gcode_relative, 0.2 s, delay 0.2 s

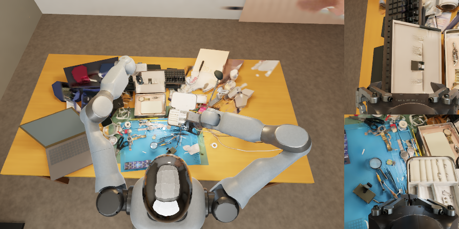R 435 -66 203, 22 43 -88, 97 -15 18, 3. L 799 196 220, 47 -17 -87, -88 -6 -47, 99. Camera -50 -6 1313, 45 0 -89, 3 -100 1

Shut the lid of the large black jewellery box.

T1 G91 G1 X0.0 Y0.0 Z0.0 A0.0 B0.0 C0.0 S0.0
T2 G91 G1 X1.5 Y-0.8 Z-1.5 A0.0 B0.0 C0.1 S100.0
